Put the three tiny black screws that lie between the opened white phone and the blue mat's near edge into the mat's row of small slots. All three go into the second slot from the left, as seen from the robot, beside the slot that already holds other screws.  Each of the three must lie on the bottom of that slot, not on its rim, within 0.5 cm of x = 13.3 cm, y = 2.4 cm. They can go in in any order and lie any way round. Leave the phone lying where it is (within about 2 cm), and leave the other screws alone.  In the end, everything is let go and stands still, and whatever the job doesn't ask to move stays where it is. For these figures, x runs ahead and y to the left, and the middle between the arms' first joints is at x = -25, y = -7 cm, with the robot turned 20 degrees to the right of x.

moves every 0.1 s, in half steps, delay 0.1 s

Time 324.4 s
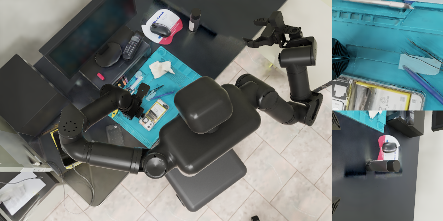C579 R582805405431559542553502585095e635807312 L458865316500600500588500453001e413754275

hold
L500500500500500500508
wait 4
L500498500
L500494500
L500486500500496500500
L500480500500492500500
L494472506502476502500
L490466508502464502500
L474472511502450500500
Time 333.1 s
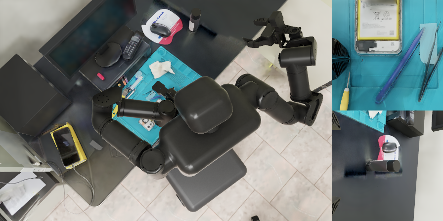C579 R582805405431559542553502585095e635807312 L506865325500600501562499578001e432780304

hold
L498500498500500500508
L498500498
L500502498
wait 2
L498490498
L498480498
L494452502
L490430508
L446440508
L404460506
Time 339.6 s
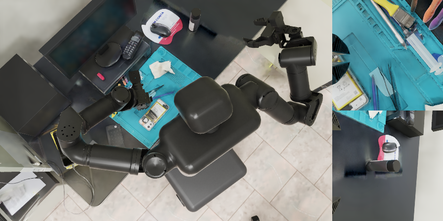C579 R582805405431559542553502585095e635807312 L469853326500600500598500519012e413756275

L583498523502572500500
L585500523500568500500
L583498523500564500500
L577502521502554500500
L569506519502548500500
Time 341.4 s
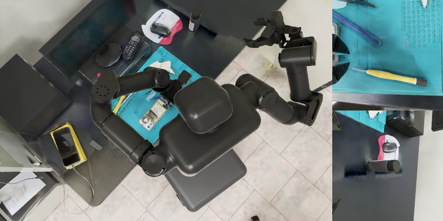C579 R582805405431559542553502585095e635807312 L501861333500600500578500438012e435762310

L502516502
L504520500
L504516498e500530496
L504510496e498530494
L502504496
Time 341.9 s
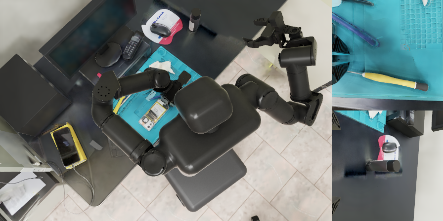C579 R582805405431559542553502585095e635807312 L501864333500600500578500438012e436766310

L500502498
hold
L500502498
L500502498500500500495e498516494
L500502500500500500495e498514496
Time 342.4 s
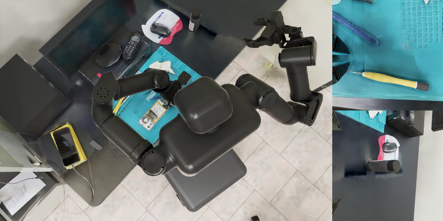C579 R582805405431559542553502585095e635807312 L501865333500600500579500438012e435768310

L500502498500500500495
L498502500500500500495
L498502500500500500495
L496502502
L496502502
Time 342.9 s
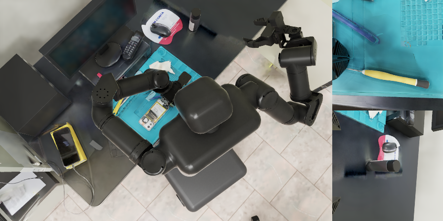C579 R582805405431559542553502585095e635807312 L501865332501600500578499438001e435769309

L496502502
L496502502
L496502502500500502508
L496502502
L494502502
L496502502
L496502502
L496502502
L496502502
L496502502
L496502502
L496502502
L496502502
L496502502
L496502502
L496492502
L498482504
L498454506
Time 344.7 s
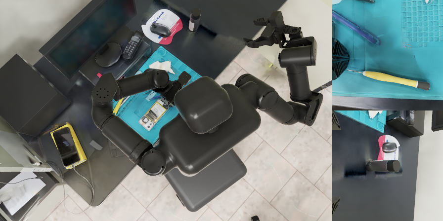C579 R582805405431559542553502585095e635807312 L501864332500600499579500438002e434768309

L498434508
L454442502
L410462490
L387482481
L387492479
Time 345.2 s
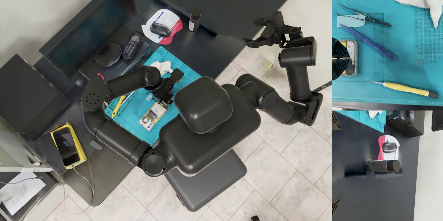C579 R582805405431559542553502585095e635807312 L489853331500600499578500438002e427761301

L385496477
L387496475
L387496475
L389498476e466490409
L403502478e475478419
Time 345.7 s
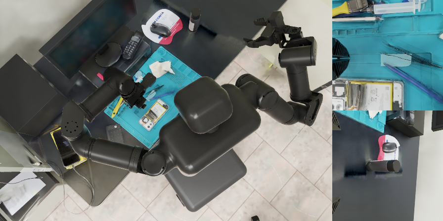C579 R582805405431559542553502585095e635807312 L458853326500600499578500438002e414763279

L409500482
L435516483
L459528486
L486528491e498482492
L498522494e500478504
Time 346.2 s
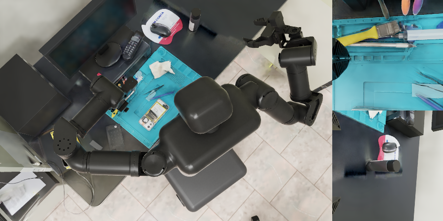C579 R582805405431559542553502585095e635807312 L441857323500600500578500438002e411761265

L496508500
L498502500
hold
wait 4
L500502504
L502506506
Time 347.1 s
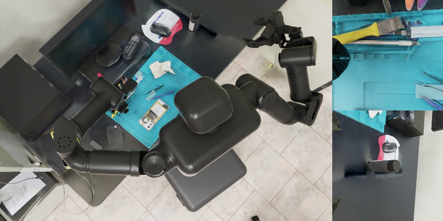C579 R582805405431559542553502585095e635807312 L440859322500600499579500438002e411759266

L502510506
L502514502
L500512500e502484508
L500510496e502480508
L494502498500500502514
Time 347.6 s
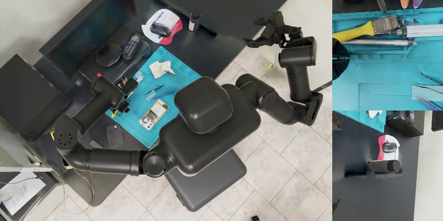C579 R582805405431559542553502585095e635807312 L441861323500600500578500438002e411759267

L498500500500500500509
L500500500500500500506
hold
hold
hold
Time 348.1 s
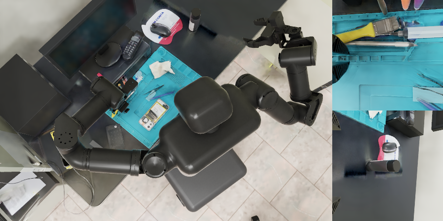C579 R582805405431559542553502585095e635807312 L441861323500600500578500438010e411757268

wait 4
L500492498500500500519
L500484500500500500519
L500464498500500500515
L502448496500500500506
L509444480e499456474
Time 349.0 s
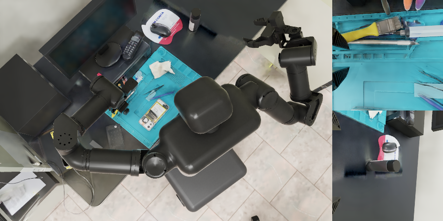C579 R582805405431559542553502585095e635807312 L441857322500600499578499438028e411755267

L514448463e500456462
L512462458
L509474464
L509484474
L505490484e503478484
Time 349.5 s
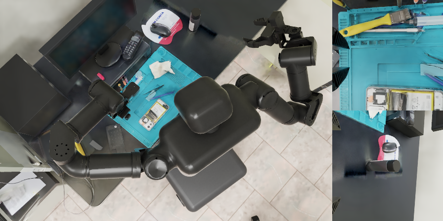C579 R582805405431559542553502585095e635807312 L444848313500600499578500438029e411748260

L502494494e502480492
hold
hold
hold
hold
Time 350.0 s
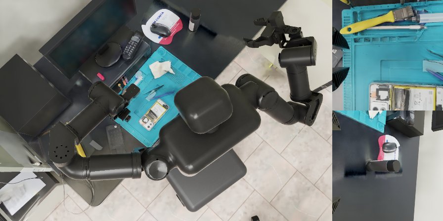C579 R582805405431559542553502585095e635807312 L444847312500600499579500438029e411746258

hold
hold
hold
hold
hold
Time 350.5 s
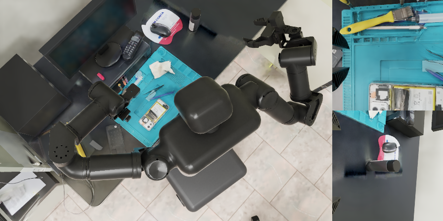C579 R582805405431559542553502585095e635807312 L445847312500600499578500438029e411746258

hold
hold
hold
hold
hold
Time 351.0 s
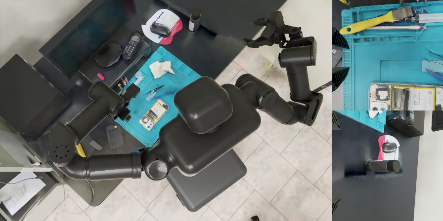C579 R582805405431559542553502585095e635807312 L445847312500600499578500438029e411746258

done
